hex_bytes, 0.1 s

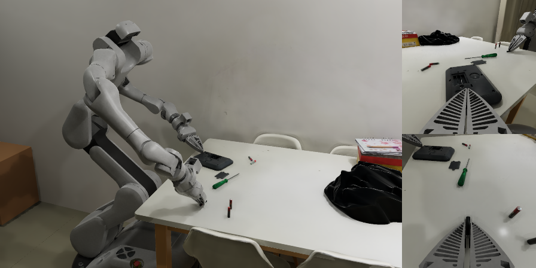R 4 817 1461, 33 76 56, 86 0 -51, 8. L 1 802 1957, 55 40 -73, -80 1 -60, 0. Camera 838, 0 34 94, 100 0 0

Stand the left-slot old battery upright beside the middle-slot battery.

84D7F579D80D7407ADFFF80080080080380A806FFF
